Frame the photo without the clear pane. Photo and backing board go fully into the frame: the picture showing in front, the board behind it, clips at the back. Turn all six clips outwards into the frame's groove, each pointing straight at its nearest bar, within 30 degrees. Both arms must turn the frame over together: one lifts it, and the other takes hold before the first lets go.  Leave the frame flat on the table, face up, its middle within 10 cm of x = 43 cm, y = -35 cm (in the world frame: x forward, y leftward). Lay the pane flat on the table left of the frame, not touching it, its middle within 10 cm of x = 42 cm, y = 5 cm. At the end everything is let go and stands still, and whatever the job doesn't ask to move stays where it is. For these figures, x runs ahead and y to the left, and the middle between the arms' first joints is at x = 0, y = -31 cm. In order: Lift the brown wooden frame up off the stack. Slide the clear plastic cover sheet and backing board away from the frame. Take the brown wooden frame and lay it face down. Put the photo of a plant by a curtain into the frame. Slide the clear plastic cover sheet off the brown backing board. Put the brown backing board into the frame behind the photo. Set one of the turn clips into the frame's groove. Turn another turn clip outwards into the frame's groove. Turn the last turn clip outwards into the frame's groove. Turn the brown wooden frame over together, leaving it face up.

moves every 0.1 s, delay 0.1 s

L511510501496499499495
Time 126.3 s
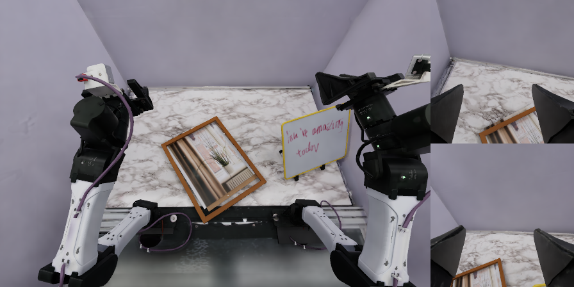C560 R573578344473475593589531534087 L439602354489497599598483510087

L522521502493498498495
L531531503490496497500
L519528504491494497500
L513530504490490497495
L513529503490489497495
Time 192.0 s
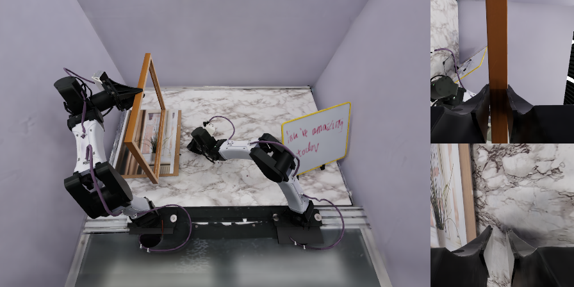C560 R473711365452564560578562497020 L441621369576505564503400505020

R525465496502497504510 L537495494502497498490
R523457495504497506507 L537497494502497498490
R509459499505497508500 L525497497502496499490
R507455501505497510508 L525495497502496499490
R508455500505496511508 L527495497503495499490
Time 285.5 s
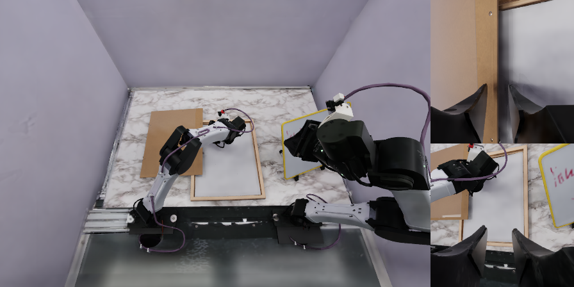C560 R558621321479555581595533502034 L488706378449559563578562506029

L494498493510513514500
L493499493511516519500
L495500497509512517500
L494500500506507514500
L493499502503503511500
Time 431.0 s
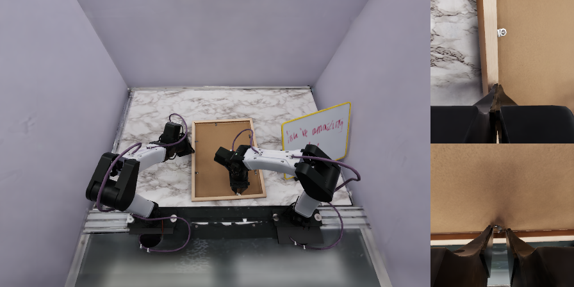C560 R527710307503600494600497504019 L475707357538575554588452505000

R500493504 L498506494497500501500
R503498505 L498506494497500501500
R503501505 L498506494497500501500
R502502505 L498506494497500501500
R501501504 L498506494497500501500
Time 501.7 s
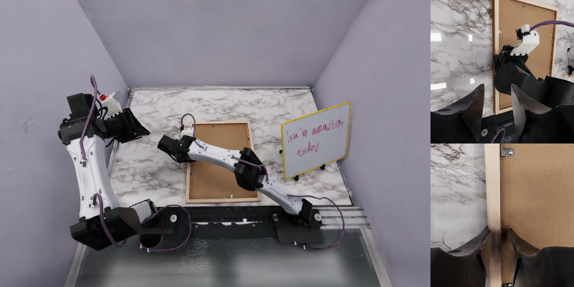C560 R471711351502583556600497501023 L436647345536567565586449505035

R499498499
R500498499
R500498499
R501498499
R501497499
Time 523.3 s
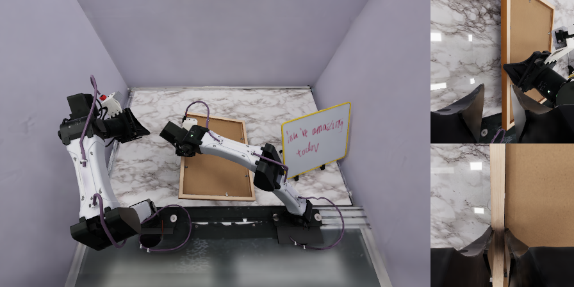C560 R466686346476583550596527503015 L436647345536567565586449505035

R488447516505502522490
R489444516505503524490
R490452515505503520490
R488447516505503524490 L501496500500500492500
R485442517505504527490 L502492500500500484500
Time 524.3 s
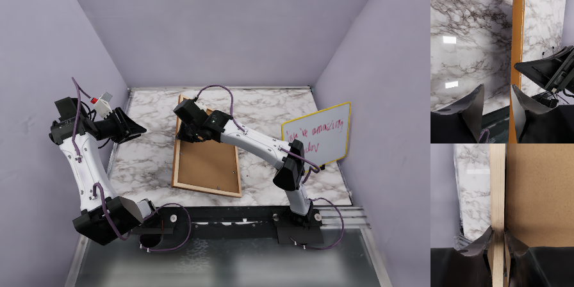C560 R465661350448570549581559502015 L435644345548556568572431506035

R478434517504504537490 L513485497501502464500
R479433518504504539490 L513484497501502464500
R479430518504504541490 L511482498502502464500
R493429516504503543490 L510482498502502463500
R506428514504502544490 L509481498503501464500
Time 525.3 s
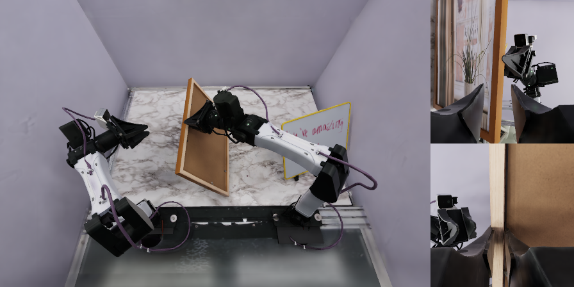C560 R478642356423536553541591498015 L441638344569510572510401505035

R523460507503500532490 L543482495503504487500
R529464507503500532490 L549482494504502491500
R532468508502500531490 L546481497504498495500
R530472507502500529490 L532485503503495497500
R519476507502500523490 L529495507500493497500
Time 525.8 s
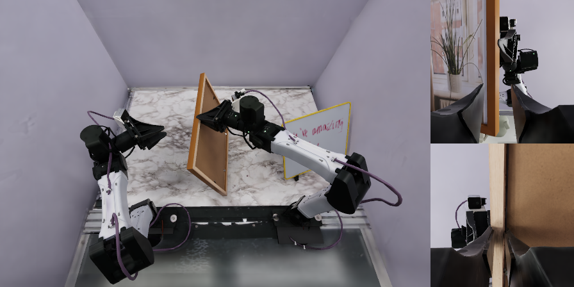C560 R491636356416515552517599498015 L461633339577501564501400500035

R507479507502501517490 L526503509498492497500
R499482505501500513490 L527506509497492498500
R498483504501500512490 L516505509497492499500
R498483504501500512490 L510506511497491499500
R498483504501500512490 L508508512496491499500
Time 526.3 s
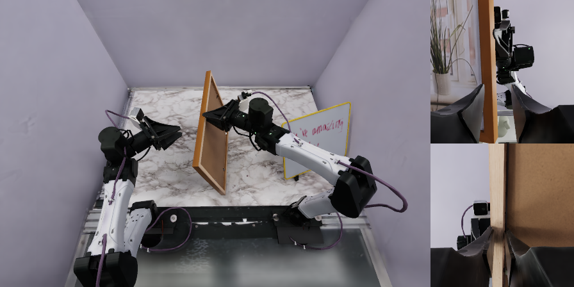C560 R493636357416511553512599498015 L471632338577500564500400499035

R498483504501500511490 L510507510497493499500
R498483503502500510490 L511507507497495499500
R497484502502500509490 L507507507498494500500
R497486501502499507490 L506507507498494500500
R498487500503499506490 L506507506498495500500
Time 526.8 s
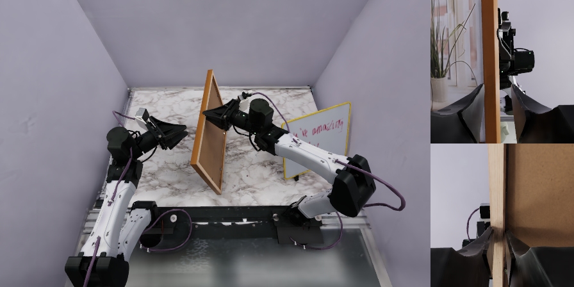C560 R493634358416506554505600497015 L477632339575500566500400501035

R499489499503499504490 L505506506498495500500
R500490499503500502490 L505507506498495500500
R501492499504500501490 L502507506498495500500
R501493500504501500490 L500506506498496500500
R501494500504501500490 L498506506498496500500
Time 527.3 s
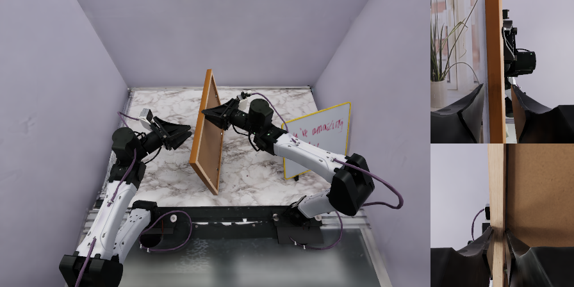C560 R492633358415504552502600496015 L479633339574501567500400501035

R501494500504501500490 L498506505498496500500
R501494500504501500490 L498506505499497500500
R501494501504501500490 L498505504499497500500
R501494501503501500490 L499505503
R501494501503501500490 L499502502
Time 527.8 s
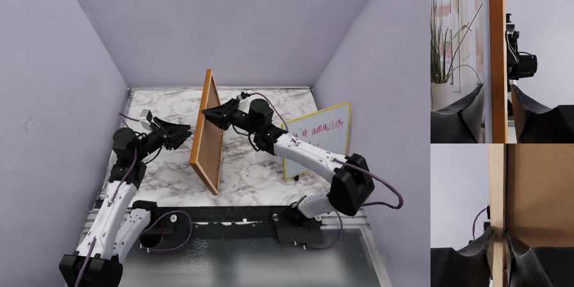C560 R492633358415504552502600496015 L479634340573502569500400503035

R501494501503501500490
R501494501
R501495500
R501495500
R501495500
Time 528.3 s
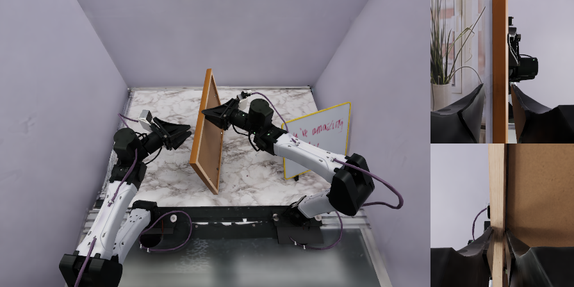C560 R492633358415504552503600498015 L479634341572502570500400503035

R501495500
R501494500
R501494500
R501495500 L502499500500502498500
R500495499 L504499501500504496500
R500495499 L505499501500506495500
R501495500 L507499501500507494500
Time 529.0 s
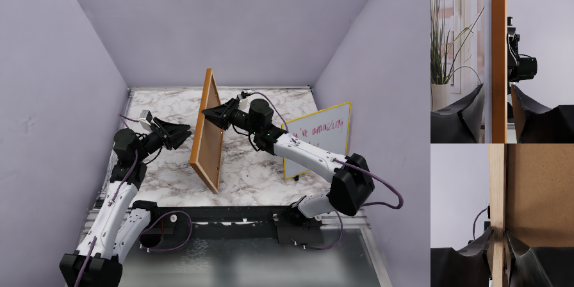C560 R492633358415504553503600498015 L479634341572500569498400503035

R501496500 L507498500500508493500
R501496499 L508497499501509493500
R500496499 L508496498502509493500
R500496499 L508496498502509493500
R500496499 L506495497502507495500
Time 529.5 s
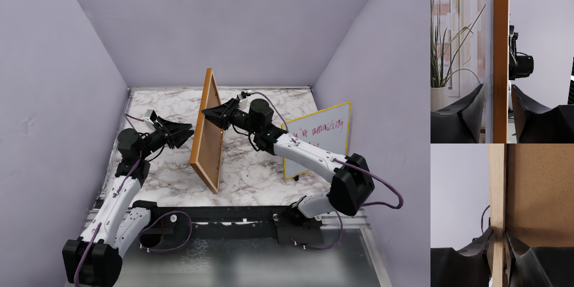C560 R492633358415504553503600498015 L481635342576495564490401504035

R500496499 L505495497502506497500
R501496500 L503495496502504498500
R501497500 L503497497501503499500
R500498500 L502500498
L502501498
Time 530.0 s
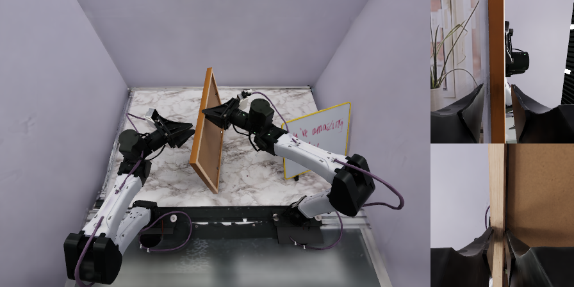C560 R492632358415503553503600499015 L482634342578491562487401502035

L502502499
L501502500
hold
hold
hold
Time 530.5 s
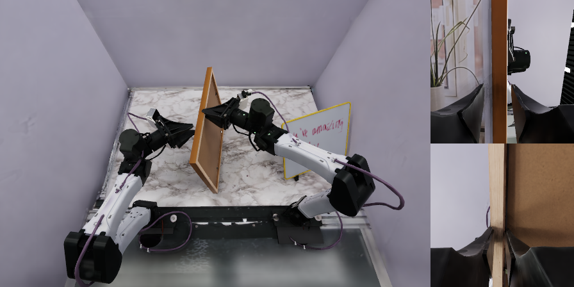C560 R492632358415503553503600499015 L482634342579491560487401503035

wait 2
L500497500
L501494500
L504493500
L506493500
L508492500
L507491502
L503490504500497500500
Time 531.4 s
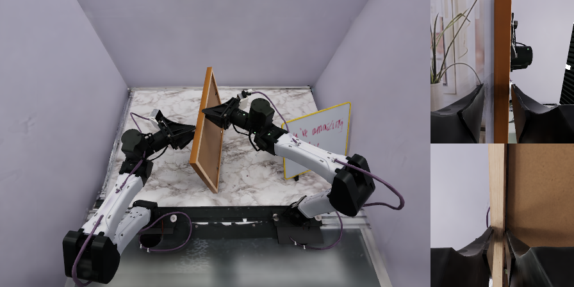C560 R492632358415503553502600499015 L485634340581492558487401505035

L500490505501496500500
L498489506502496500500
L498488505502496500500
L498488504503497500500
L498488504502497500500
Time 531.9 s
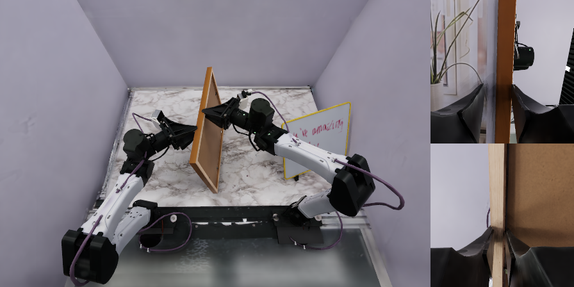C560 R492632358415503553502600499015 L486635340581493558487401506035

L499489503503498500500
L499493502
L499497501
R500502500 L499498501
R500502500 L499498501
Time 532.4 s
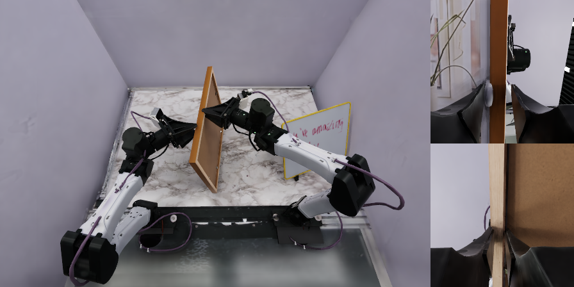C560 R492631358415502553502600500015 L485633341580492559487401505035

R500502500 L499498501
R500502500 L500498500
R500502500
R500502500
R500502500
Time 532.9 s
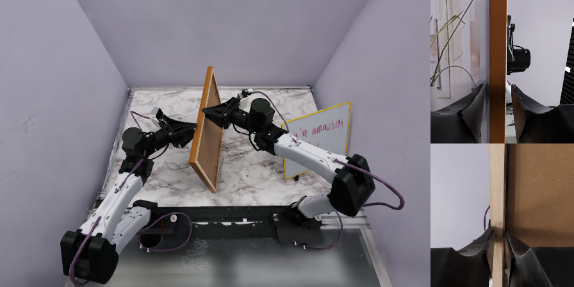C560 R492631358415502553502600500015 L485632341580492559487401504035

R500502500
R500502500
R500502500
R499502499
R499502500
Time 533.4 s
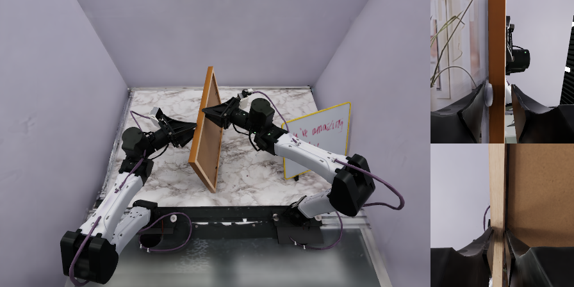C560 R492631358415502553502600500015 L485632341580492560487401504035

R500502500
R500502500 L502499499
R500502500 L504497499
R499502499 L504497499
L503497499
L501498500
R500502500
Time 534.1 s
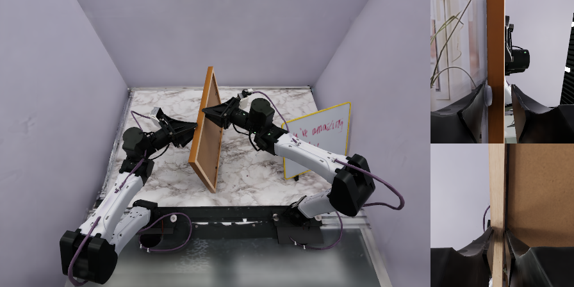C560 R492631358415502553502600499015 L486632341580492560487401503035

hold
L501499499
hold
hold
hold
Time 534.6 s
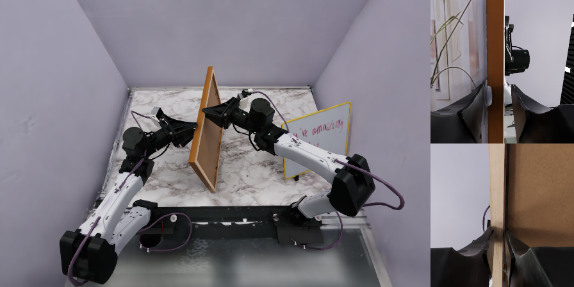C560 R492631358415502553502600499015 L486632341580492560487401504035

R500502500
hold
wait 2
L501500499500500500465
L500500499500500500465
R500503501 L500498499501500500477
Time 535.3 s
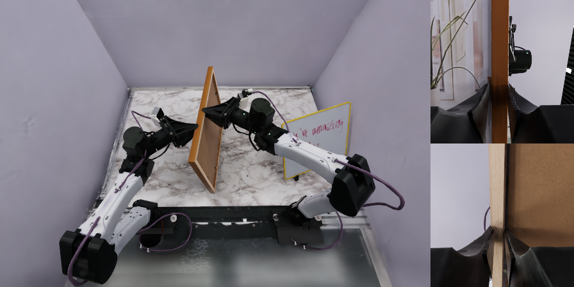C560 R492631358416502553501600499015 L486632341580493560488401504022

R500503501 L500498499501500500480
R500503500 L500498499501500500480
R500503500 L500498499501500500480
R500503500
R500503500
R500503500
R500503500
R500503500
R499503500
R499503499
R500503500
R500503500
R500503500
R500503500
R498500502 L498497501
R496498504 L496495503500499501490
R490497509 L491493508500498502490
R484495514 L486491512500496503490
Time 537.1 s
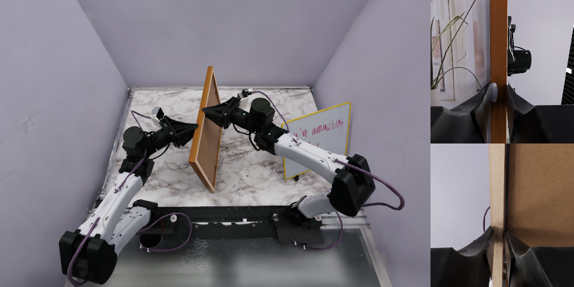C560 R492630359415501553501600500015 L486631341579493560488401503020

R478499520 L481494517500495505490
R475506523 L478499520498494506490
R481512520497502498490 L484505517496496505490
R482516519496502497490 L486508516495497505490
R483517518496502497490 L487510514495497504490
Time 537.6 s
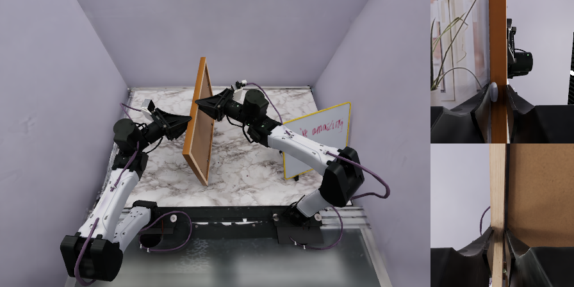C560 R486626363414498552499600503015 L480627346576495565494400499020

R482515518496502497490 L486508515496497504490
R484514516496502497490 L488507512496497503490
R487515514496503497490 L491508511496498502490
R488516513496503497490 L492509510496498502490
R488517513496503497490 L491509510496498502490
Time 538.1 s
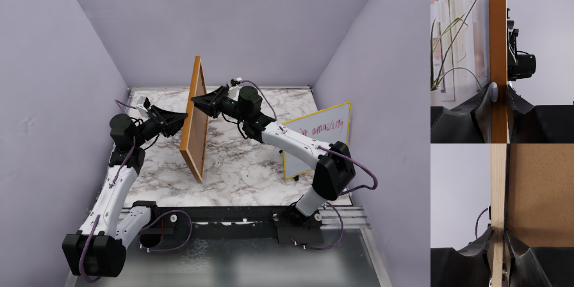C560 R482626367414498551499600502015 L477627349574498568497400499020

R488517513496503497490 L491510510496498502490
R488517512497503497490 L492510509496499502490
R489519512497503497490 L492511509496499501490
R491518511497503498490 L494510508496499501490
R492516509497503498490 L495509506497499500490
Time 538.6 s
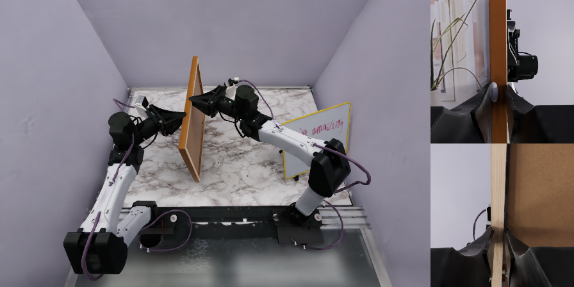C560 R480628369414499551500600501015 L475629351573500569500400500020

R493514508497503498490 L496507505497499500490
R493513508497503498490 L496506505
R493513508497503498490 L496506504
R493513508497503498490 L496506504
R494512507497503498490 L497506504
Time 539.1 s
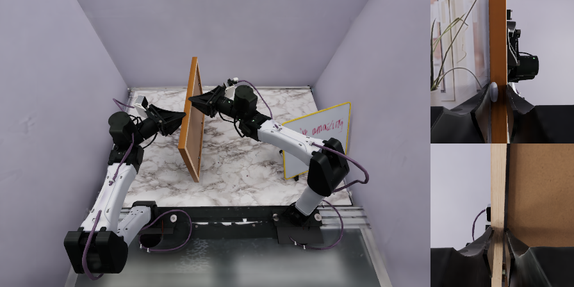C560 R480628369414500551500600501015 L475629352572501569500400500020

R497511505498503498490 L499505502
R498508503498502498490 L500503500
R499506502
R499506501
R500505501 L501501498
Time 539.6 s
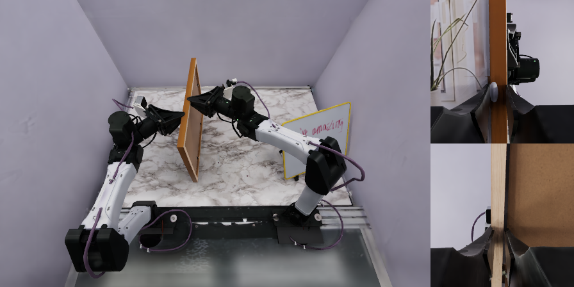C560 R479630370415501553500600500015 L473630353571502570501400502020

R500505501 L501500498
R500505501 L501500499
R500505500
R500505500
R500505500
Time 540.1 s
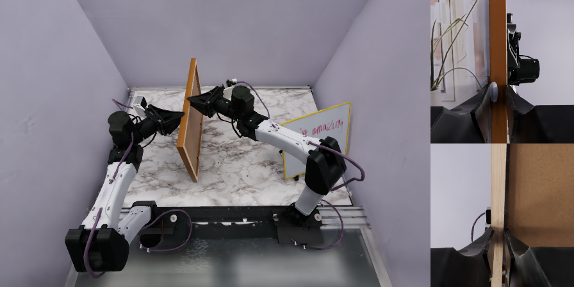C560 R478630370415501553501600499015 L473630353571502570501400502020

R500504500
R500504500
R500504500
R500504500
R500503500
R500503500
R500503500
R500503500
R500503500
R500503500
R500503500
R500503500
R500502500
R500502500
R500502500
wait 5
R499502507 L500499505
R498503513 L499500512
R497504519 L498501518
R497503522 L498500521
R498503517 L498500516
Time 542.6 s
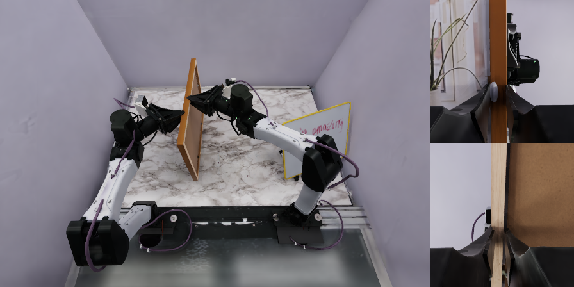C560 R478632374415502553502600499015 L473632357571502570500400503020

R499503512 L499500511
R500502506499500501518 L500498505
R500501504499500501518 L500497503
R500501503499500501517 L500497502
R500506503497500500500 L500496501
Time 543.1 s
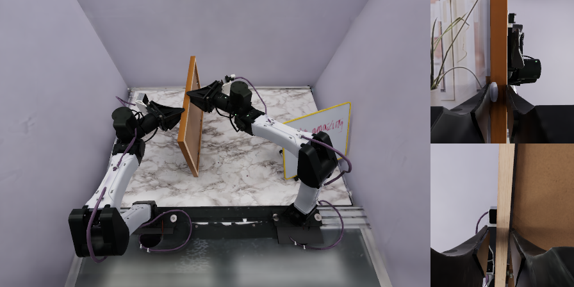C560 R477631377415500553501600502029 L472634360571501570499400503020

R500508503497500499500 L500496501
R500508503496500499500 L500496501
R506507502497500500500 L500496501
R511507502497500500500 L500496501
R525506500497500498500 L500496501
R539506498497501497500 L500496500
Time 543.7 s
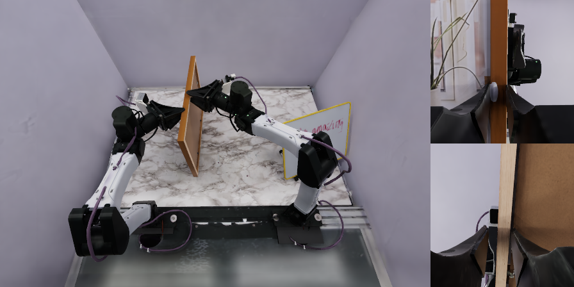C560 R478631377415499553500600503030 L473633360572502570500400503020

R552505497497502496500 L499497500
R559498493498505491500 L509497504501497504490
R561492492500509486500 L517497509501493509490
R559489494500512484500 L521499514501490511490
R549472478501510487500 L530510512501491515490
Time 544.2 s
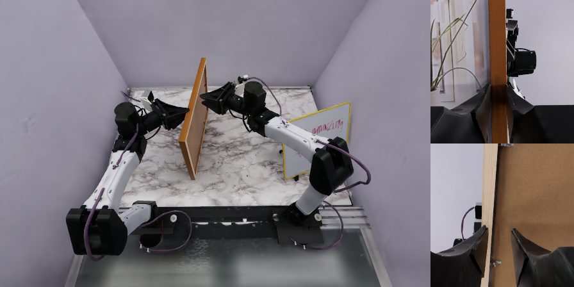C560 R493635377418509556513599502031 L479630358576504565502400504020

R542462467503508489500 L532517512502492518490
R539463468503507491500 L527519514502491519490
R541463470503509491500 L528522516502491520490
R542463471503510490500 L528525517502491521490
R540462473502510492500 L526526516502491521490
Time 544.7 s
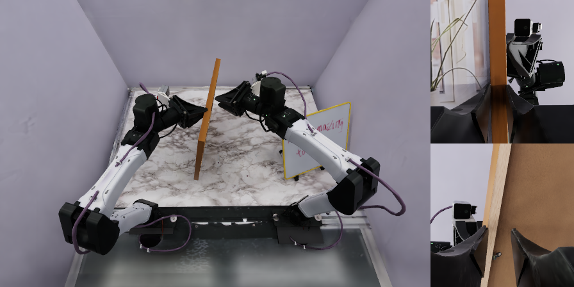C560 R507631369428526564537593505031 L496630357575516564518402503020

R543454472504510492500 L527530517501491522490
R545452471505511492500 L526533517501491523490
R543456473505511493500 L524534516501491522490
R545458472505512493500 L524538516501491523490
R547460471505512492500 L524540515501491524490
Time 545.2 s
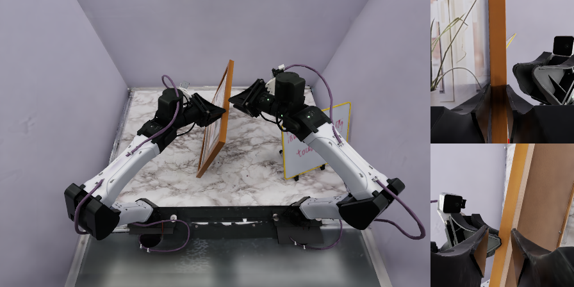C560 R520623362440534572555583506031 L511632358572527564534406502020

R544462473504511493500 L521540515501492523490
R545460471505511492500 L521544515500492525490
R547461470506512492500 L521547515500492525490
R544465472506511493500 L517547514500492525490
R546468472507511492500 L519551513500492526490
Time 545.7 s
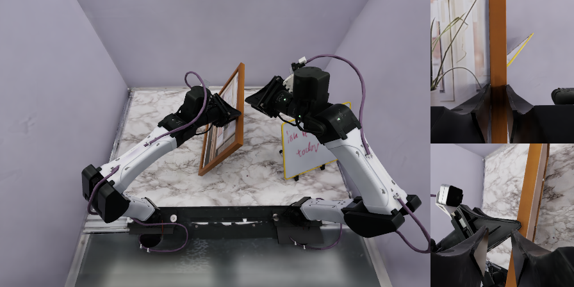C560 R534615356455541579571570504031 L525638359566538565549413501020

R548469472508510491500 L519553512500492528490
R542472475508509493500 L513551512500492526490
R545473475510508492500 L510557510500493528490
R549473476511508490500 L504562509500493530490
R541475480510507494500 L498556508499493527490
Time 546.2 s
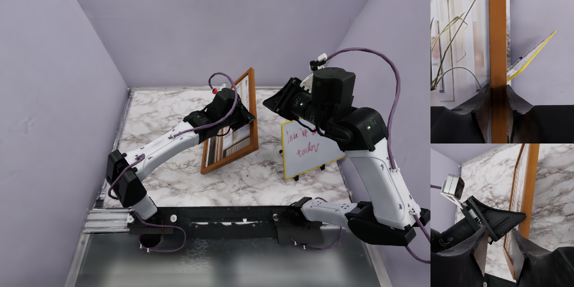C560 R546613350467543584584554505031 L537645360560547565562421500020

R543472480512508493500 L495562509499493529490
R544473478513507492500 L491567508499493531490
R538475481511506495500 L488561506499493528490
R542474479512507494500 L486569507499493531490
R543474478513506492500 L483573506498493533490
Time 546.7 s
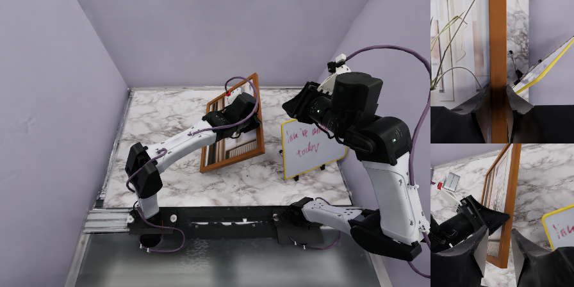C560 R561610346480541589594534506031 L545656361551555566575433499020

R535476480512505495500 L481564505498494530490
R537476479513505494500 L478570504498494531490
R536477479513505493500 L473574502498494532490
R532480481512505495500 L473568502499494530490
R519485485509502499500 L472572503499494531490
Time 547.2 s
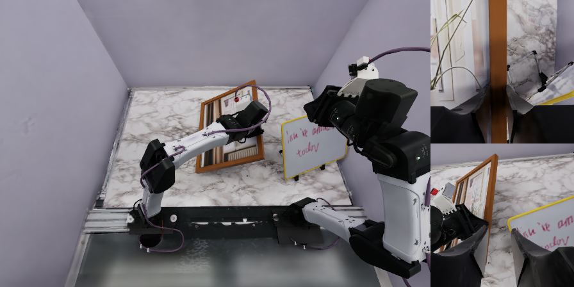C560 R576605342493534594599514503031 L547670362539564566585448500020

R506489488506500504500 L471574502499495532490
R498491492505499507500 L473566502500495530490
R496491493505499509500 L474569501500496530490
R496491493505500510500 L473567500501496530490
R495491494504500511500 L473561501501496528490
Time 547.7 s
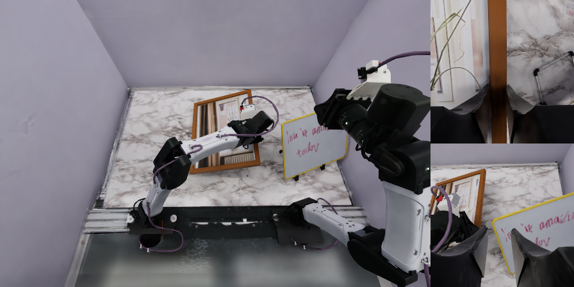C560 R579605341494533594600508503031 L547684363527571565593463501020

R496489494504501510500 L472558502501496527490
R497488495505501510500 L472552502501496525490
R498490497504502508500 L472544501501496522490
R498493499503501507500 L473540501502496521490
R498497502501501504500 L473537500502496520490
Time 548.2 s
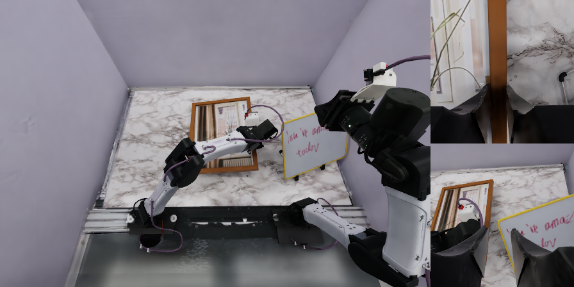C560 R578603339492529595599514504031 L548697362518574565597476501020

R499500502 L473535501502496519490
R500502502 L472531501502496518490
R500502501 L472529500502496518490
R500502501 L472529500502497518490
R501502501 L473530500502497518490
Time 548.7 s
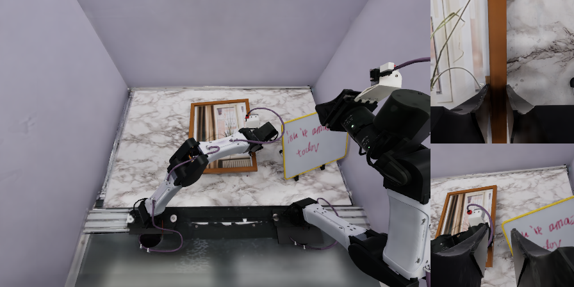C560 R578601338492526596598518504031 L547701363514575565598481501020

R501502501 L472531499502497518490
R500502501 L472529500502497518490
R500502501 L472526500502497517490
R501502501 L473523500502497516490
L473521500502497515490
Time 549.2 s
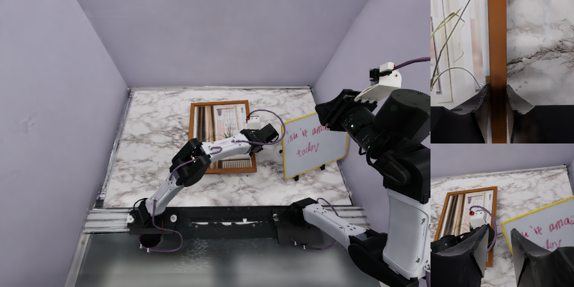C560 R578602339492527596598518504031 L547704363512575565599483501020

L473521500502497515490
L473521500502497515490
L473520500502497515490
L475517499502497514490
L478512499502498511490
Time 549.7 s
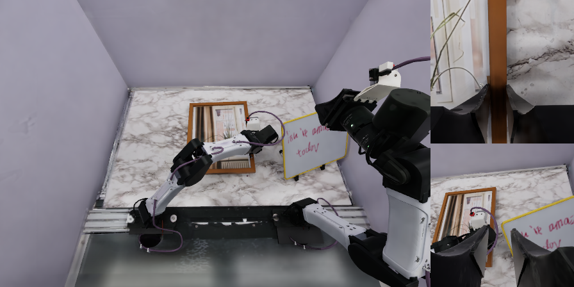C560 R578602339492527596598518503031 L546707363508575565599488502020

L482506500502498509490
L488501500501499506490
L492499500501499504490
L495499500
L497499500
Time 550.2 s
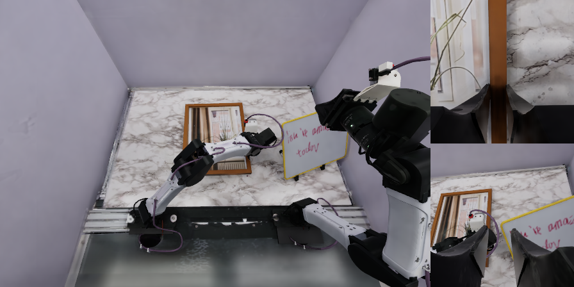C560 R578602339492527596598517503031 L541709363500574567600496505020

hold
hold
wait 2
L501499499499501500516
L501499499499501500516
L501499499499501500515
